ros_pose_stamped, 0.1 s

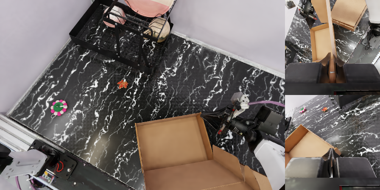R 403 -145 79, 14 97 -20, 92 -20 -34, 0. L 95 -112 259, 59 -56 -58, -81 -47 -35, 8. Camera 146 -20 750, 31 17 -94, 45 -89 -1
right_pose: {position: {x: 0.4030, y: -0.1454, z: 0.0790}, orientation: {x: -0.666, y: -0.399, z: -0.397, w: 0.490}}
right_gripper: {position: 0.0000}
left_pose: {position: {x: 0.0954, y: -0.1115, z: 0.2594}, orientation: {x: 0.730, y: -0.507, z: 0.452, w: 0.072}}
left_gripper: {position: 0.0081}

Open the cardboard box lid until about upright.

right_pose: {position: {x: 0.4018, y: -0.1461, z: 0.0645}, orientation: {x: -0.685, y: -0.391, z: -0.383, w: 0.481}}
left_pose: {position: {x: 0.0971, y: -0.1086, z: 0.2674}, orientation: {x: 0.735, y: -0.494, z: 0.460, w: 0.070}}
left_gripper: {position: 0.0071}
